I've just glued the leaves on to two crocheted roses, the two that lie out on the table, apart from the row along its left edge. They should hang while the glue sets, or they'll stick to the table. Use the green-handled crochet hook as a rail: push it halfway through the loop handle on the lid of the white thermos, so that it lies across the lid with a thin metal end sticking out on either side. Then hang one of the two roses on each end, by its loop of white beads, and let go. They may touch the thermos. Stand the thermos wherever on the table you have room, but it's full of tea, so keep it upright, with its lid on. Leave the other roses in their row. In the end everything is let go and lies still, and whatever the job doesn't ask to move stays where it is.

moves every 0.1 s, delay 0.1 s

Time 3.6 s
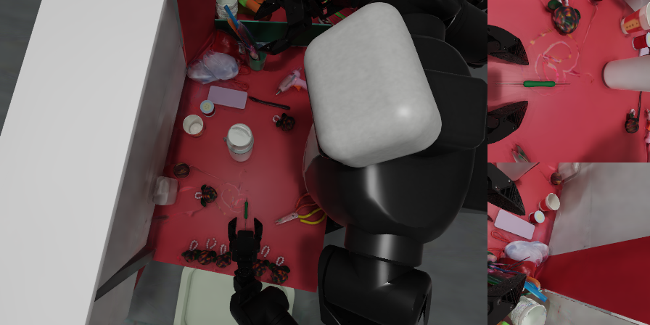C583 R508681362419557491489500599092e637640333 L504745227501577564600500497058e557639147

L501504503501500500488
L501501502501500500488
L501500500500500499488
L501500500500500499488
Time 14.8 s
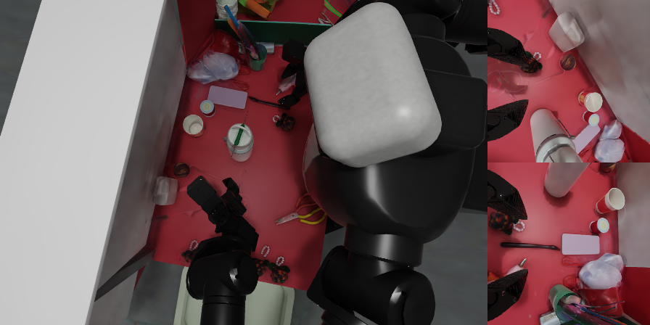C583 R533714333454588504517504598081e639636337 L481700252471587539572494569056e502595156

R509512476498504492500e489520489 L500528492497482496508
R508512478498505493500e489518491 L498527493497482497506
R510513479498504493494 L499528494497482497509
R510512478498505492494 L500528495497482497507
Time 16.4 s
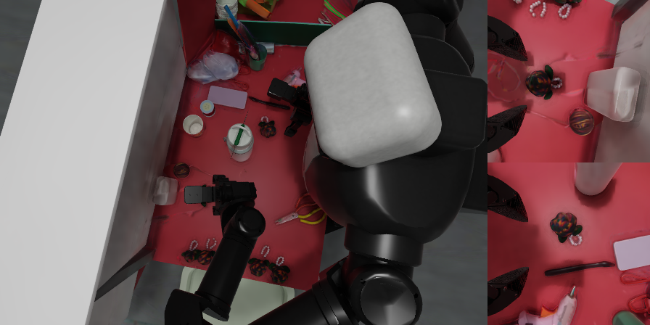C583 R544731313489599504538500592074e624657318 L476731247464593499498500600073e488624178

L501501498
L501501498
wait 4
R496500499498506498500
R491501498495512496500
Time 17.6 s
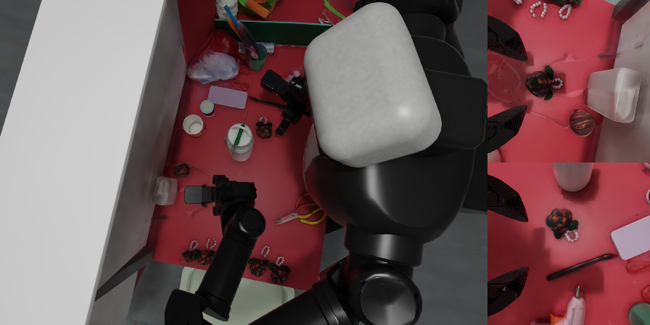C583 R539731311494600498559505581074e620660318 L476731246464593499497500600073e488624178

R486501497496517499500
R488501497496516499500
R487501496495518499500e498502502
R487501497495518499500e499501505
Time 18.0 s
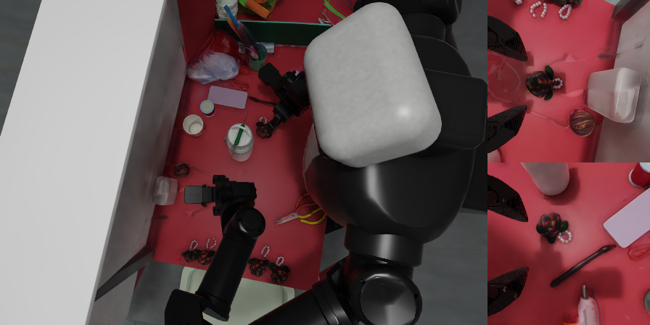C583 R534732310495600493577509563074e618661317 L476731246464593499497500600073e488624178

R488501496496516500500
R487501496496516501500
R488501496496517501500e501499501
R490501497496517500500e502499504
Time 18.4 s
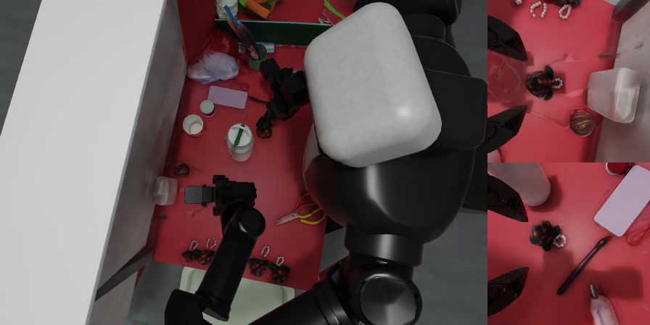C583 R528732309492599488591512541074e617662317 L476731246464593499497500600073e488624178

R491501497497517500500
R490501497498517501500
R493501496499516500500e502499500
R495501496500514500500e501500503
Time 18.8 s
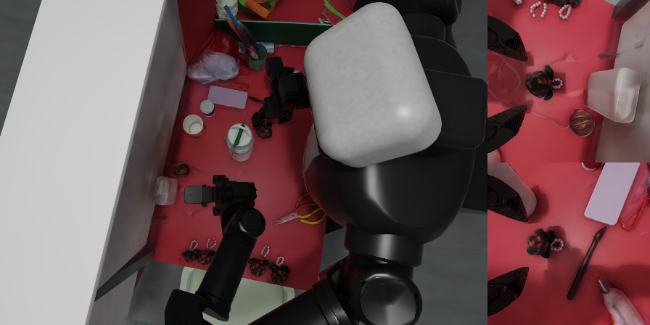C583 R524732309488599488598514516074e618662316 L476731246464593499497500600073e488624178

R497500496500510500500
R498500497500507500500
R500500499500504500500e501500505
Re501500509
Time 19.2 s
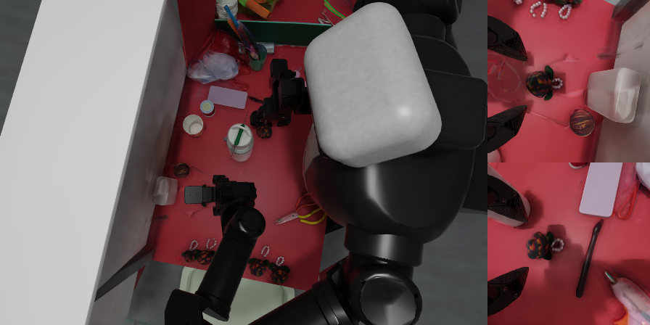C583 R523733308487599490599514502074e618661315 L476731246464593499497500600073e488624178

hold
hold
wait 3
R499511499500500498500 L493512501500497500500
R498520498500500496500 L488521502500494500500
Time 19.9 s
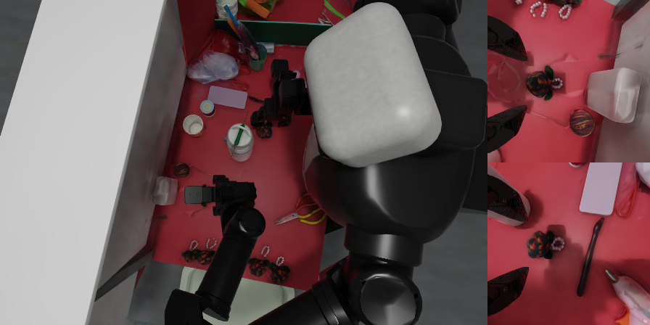C583 R523733308487599490599513502074e618662318 L476732246464593498496501600073e488624179

R499517498499500496500e488510517 L489516504501496500500
R499513499e492507524 L493513504501498500500
R499513500 L494514503
R500513498 L495514503
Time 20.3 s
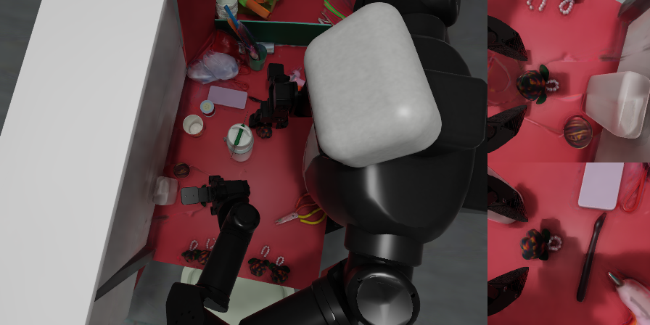C583 R522739308490599489600510501074e614665323 L472739246465593496491501600073e488628181

R501511499e494504518 L496511503
R501509499e493504524 L496509503501499501500
R501505499 L498505503
R500505498 L498504503
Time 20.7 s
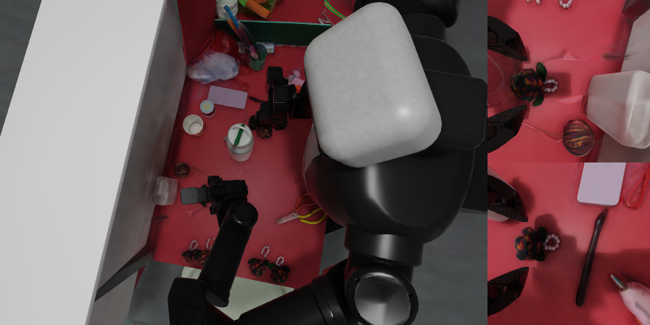C583 R522743308491599489600510501074e612665329 L471743246464593496490501599073e488630183

R500506499e493503518 L497504503
R501506499e491503522 L496504503
R500506499 L497504503
R500504498 L498502503
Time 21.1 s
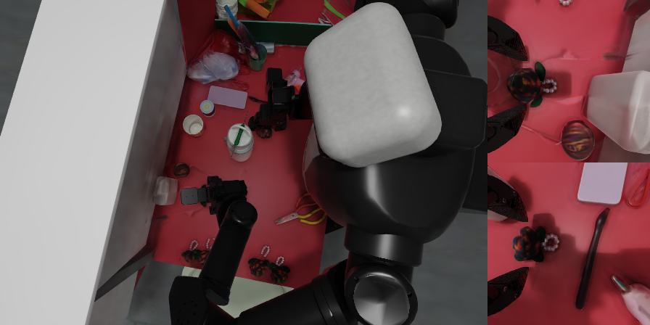C583 R522745307490599489600510501074e610666334 L470745246464593496490500599073e489631184

R501503500e493502512 L499502502
R501504500e493502515 L499502503
R501503500501499499494 L499501503500501500494
R501501499501499499494 L499500503500501500494
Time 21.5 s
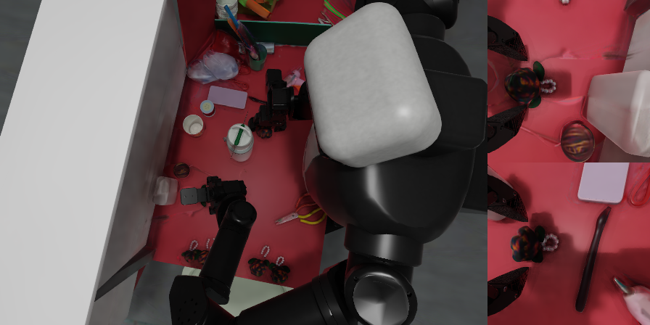C583 R522746307491599489600509501074e609666338 L470746246464593496490501599073e489632184

R500501500500500500488 L499499503500500500488
R501501500500500500488 L498499502501500500488
R501501500500500499488 L498499503501500500488
R501501501500500499488 L499499501500500500488
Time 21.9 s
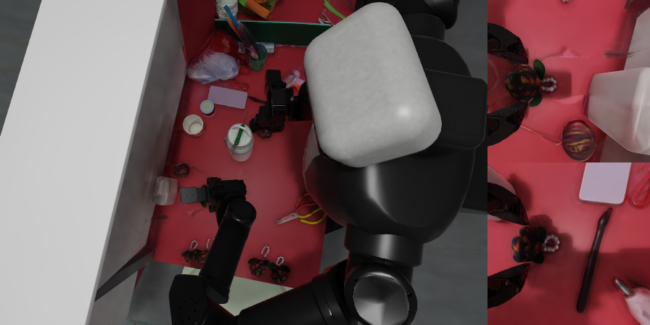C583 R522747307491599489600509502060e608667338 L470747246465593496490500600059e489632185

R500500500500500500488 L499499501500500500488
R500500500500500500488 L499500501500500500488
R500500500500500500488 L500500500500500500488
R500500500500500500488 L500500500500500500494
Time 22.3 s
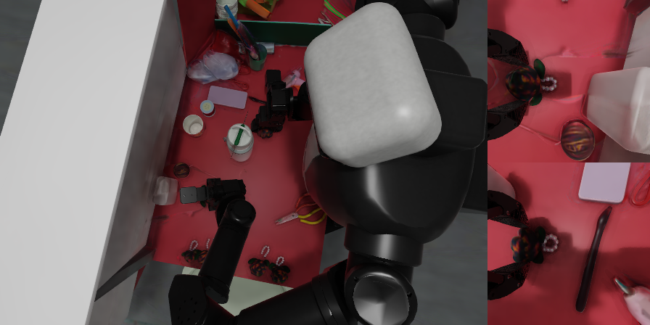C583 R522747307492599489600509502053e608667338 L470746247464593496490500600054e488632185

R500500500500500500494 L501500500500500500494
R500500500500500500494 L500500500500500500494
R500500500500500500494 L500500500500500500504
R500500500500500500504
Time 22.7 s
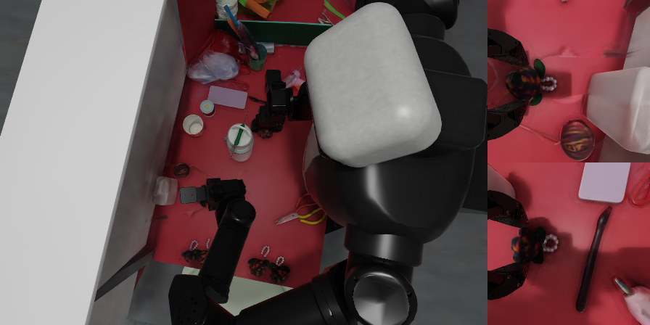C583 R522747307491599489600509502053e609666339 L470746247464593496490500599054e489631184

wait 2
R500486504501493505500 L501485501503504502500
R499473508503486511500 L502471501505508504500
R499470512503482514500 L504469500507512505500
R500473513503481514500 L505473500509514506500
R500476516504481513500 L506476497509514506500
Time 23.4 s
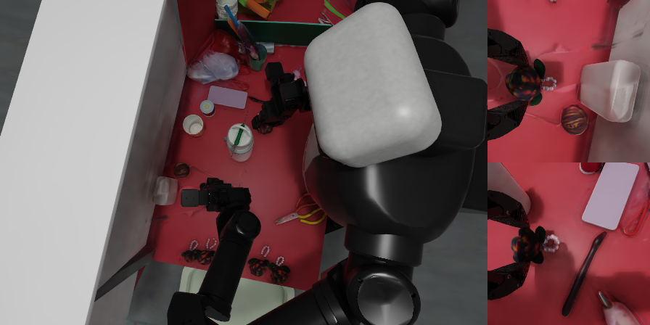C583 R521737310478597489595524522053e613659350 L470736248458590509504491600054e490625176

R500478514504481513500 L507478497508514507500
R499479515504481514500 L506480498508514507500
R499480514504481514500 L508482498509515506500
R500481513504481513500 L506482498509515506500
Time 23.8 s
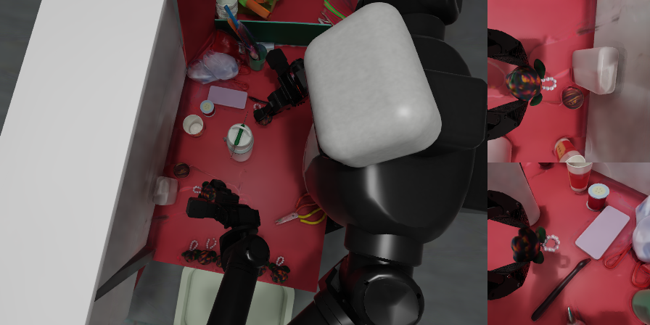C583 R519728315461591485578541547053e616645368 L472727249454583531527480594054e496619164

R499482512504481513500 L506482497508514507500
R499483512504481513500e493458531 L506482498509513507500
R499484511504481513500e492458527 L507484499509514506500
R499484511505481513500 L506485498508514507500
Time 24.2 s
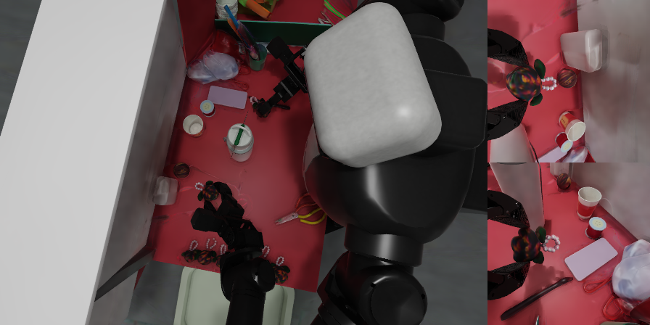C583 R517720320448582477553552567053e613629382 L475719250455572552549471582054e505614154

R499484509505481514500 L504485497508513508500
R499485507504481513500 L505487497508513507500
R500488508504481513500 L505487498509514507500
R499488508504481513500 L504487499509514507500
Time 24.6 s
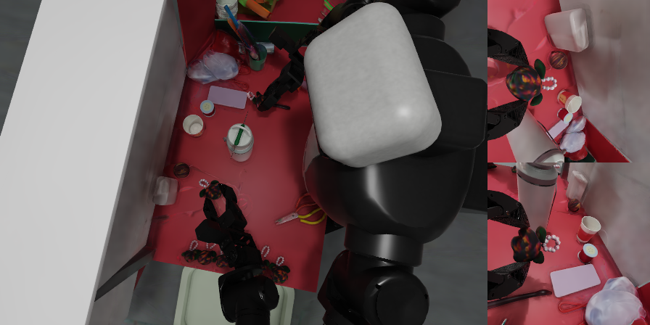C583 R516713322440572465520556580053e609615389 L478712252461559570569468565054e513611148

R499488508504482513500 L504488498508514507500
R496487507505482514500 L504487499508514507500
R496488506505482514500 L504488500508514507500
R496488504504482513500 L505488501509514507500
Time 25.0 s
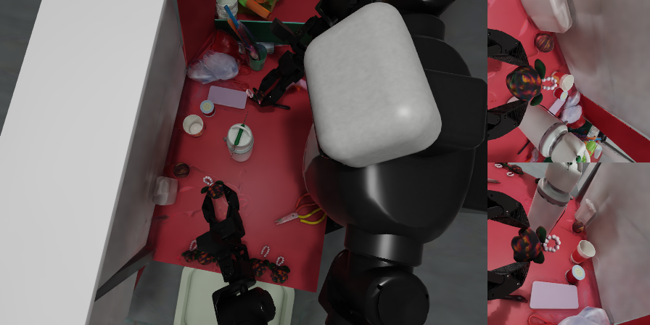C583 R515707323438561451485553584053e610610390 L481706252473546585584468544054e517611146

R496488504504482513500 L506489501509514507500
R495488502504482514500 L506490501508514508500
R495488500504482514500 L506491502508515508500
R495489498504482514500 L506490504509515507500
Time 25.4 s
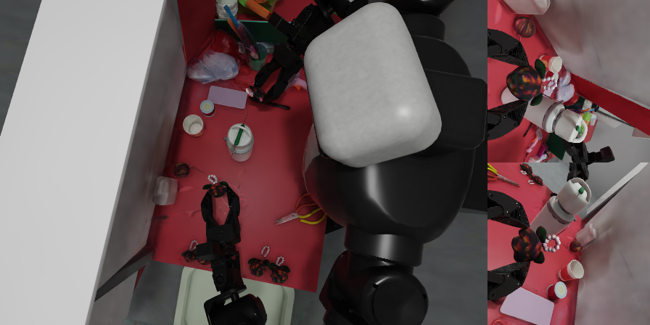C583 R513701323443551435450541576053e608609391 L484699254489529595595475518054e512614149

R494488497504482515500 L506491504509515507500
R494489495504481514500 L507492504508515507500
R495490494503481514500 L506492505508515507500
R494490493503481514500e478506508 L505491506509515508500
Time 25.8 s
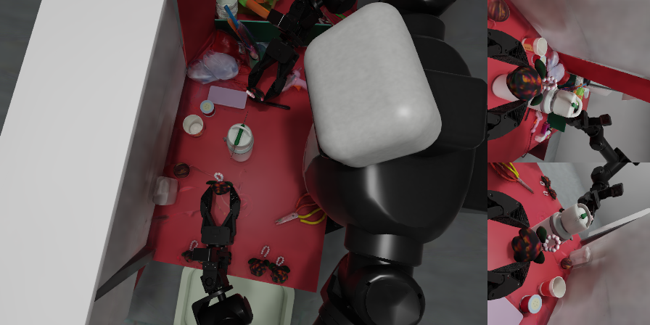C583 R512696321451543425427526563053e603610393 L487695255506518598598482497054e506617154

R496492492504482514500e475504509 L505492507509515508500
R494491491504483514500 L505494507508514507500
R497494491503484511500 L505494508507512506500
R497497493502488508500 L503496507506509504500
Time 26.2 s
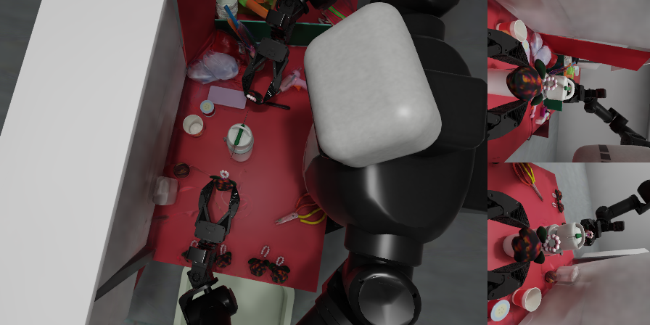C583 R510692317463538415410508543053e592611397 L490691258525507596597495475054e500623161

R498499494502491506500 L502497506504507503500
R500500497502495503500 L501500503502504502500
hold
hold
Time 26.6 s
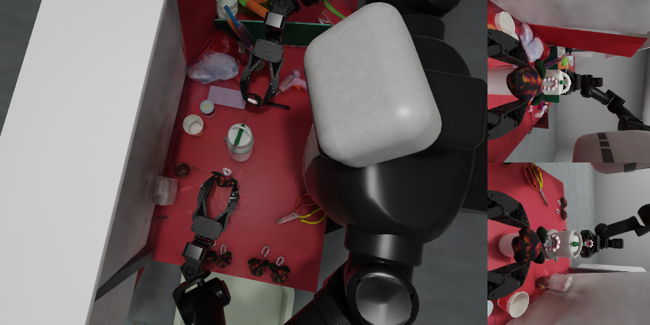C583 R509691315470538412406500533053e583610399 L490690260533504594594500467054e498626166

hold
hold
R496497493 L502497508
R493495487 L504494515
R493495483 L506494519
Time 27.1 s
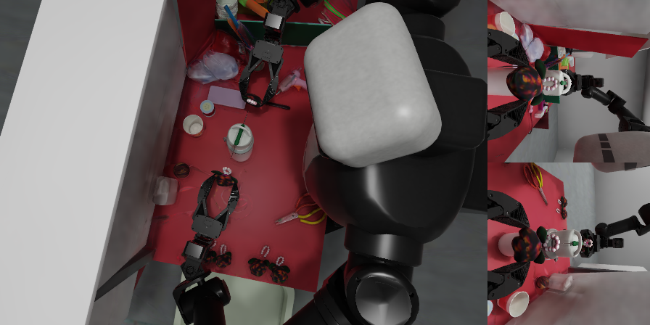C583 R508691313470538413406500533053e582609399 L491689263533504594594500467054e497626166

R494497483 L506497518
R495500483 L507499517
R497501485 L506499515
R500501488 L504499511
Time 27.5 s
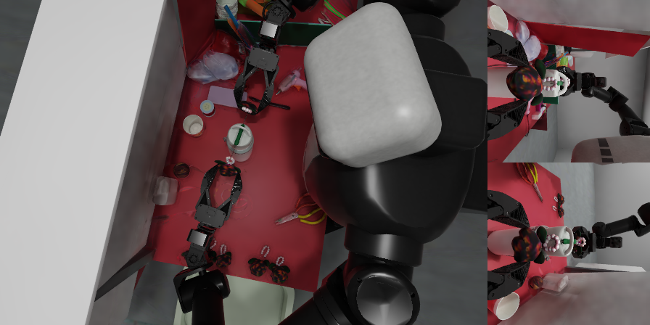C583 R505690307469538413406499533053e576608400 L493689268533504594594500467054e496626168

R500502491 L504499509
R499502492 L504500508
R499501493 L503500507
R499501494 L503500506
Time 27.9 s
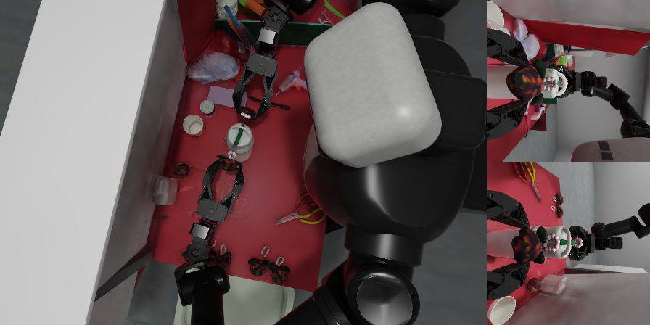C583 R504690304470538413406500533053e571608400 L494689272533504594594500467054e495626169

R500501496 L503500504
R500501496 L503501504
R499502495 L502502505
R499502494 L502503505
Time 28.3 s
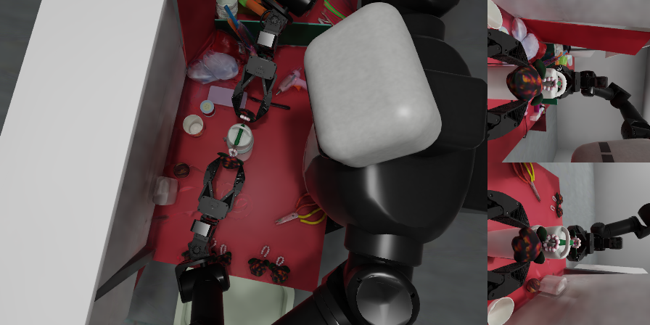C583 R504690302470538413406500533053e569607400 L494689273533503594594500467054e495627170

R500502497 L501502503
L501502501
hold
hold
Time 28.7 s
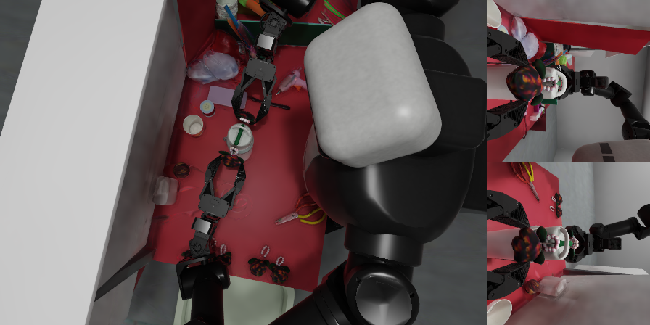C583 R504691301470538412405500532053e567607400 L495689274533503594594500467054e494627171

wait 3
R500500500500500500521 L500500500500499500521
R500500500500500500521 L500500500500499500521
R500500500500500500517 L500500500500500500517
R500500500500500500507 L501499500500500500507
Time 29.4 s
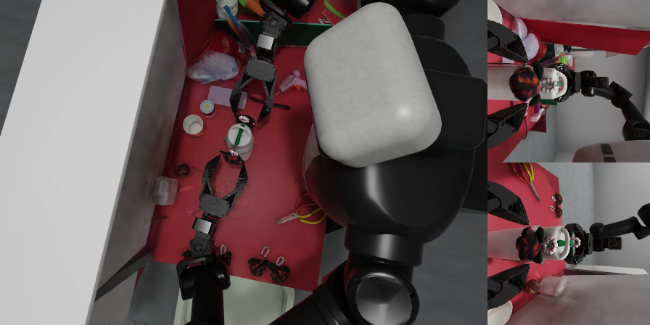C583 R504691301470538412405500533068e567607400 L495690275533504595595500467070e494627171

hold
hold
hold
hold
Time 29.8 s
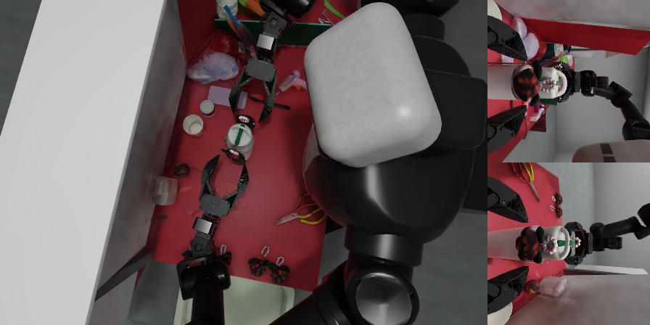C583 R504691301470538412405500533072e568608400 L495689275533503594595500467074e495627170

R503500509 L496500490
R507500519 L493500481
R509497530 L488498471
R510493534 L487494466
R507486531 L487487469
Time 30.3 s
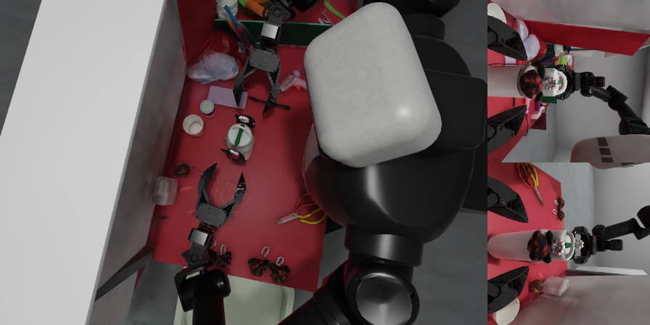C583 R508690309471538412405501531072e578609399 L493688266533503594594500467074e497626167

R505480527 L489482474
R500483514 L494487486
R497493505 L498496495
hold
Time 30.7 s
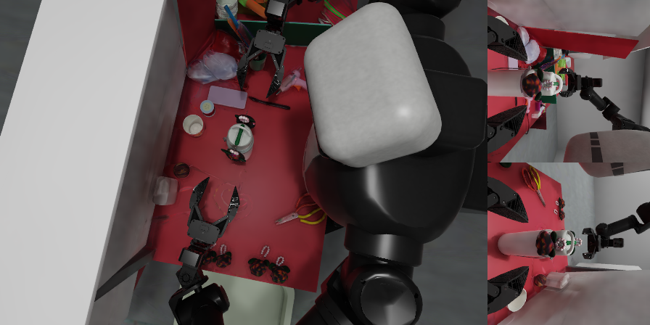C583 R509685318470538413406500533072e595612396 L489683258532504595595500468074e500621161

hold
hold
hold
hold
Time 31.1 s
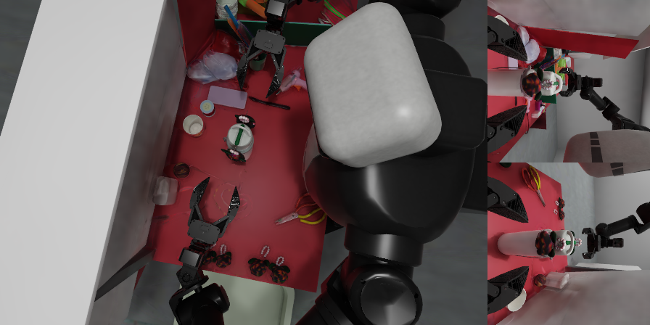C583 R509685318470538413405500533072e595612396 L489683258532504595595500468074e500621161

hold
hold
hold
hold
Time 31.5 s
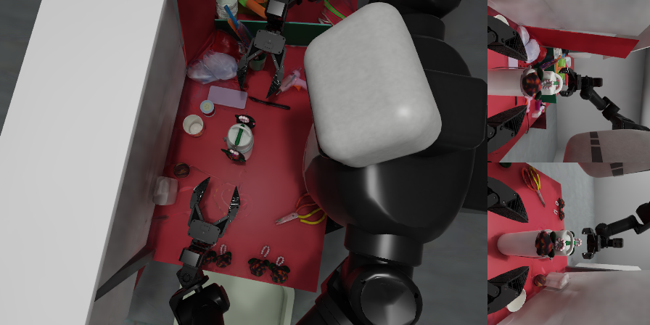C583 R509685318470538412405500533072e595612396 L489683258532504595595500468074e500621161

hold
hold
hold
hold
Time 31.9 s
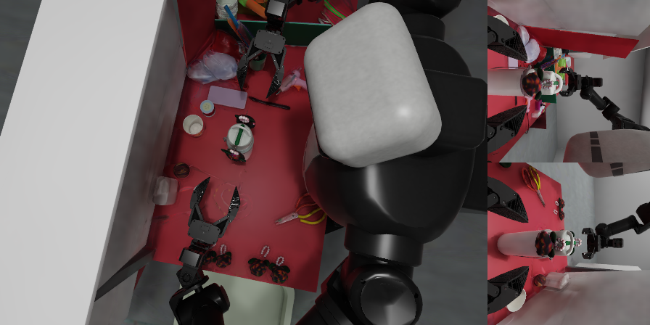C583 R509685318470538413405500533072e595612396 L489683258532504595595500468074e500621161

done
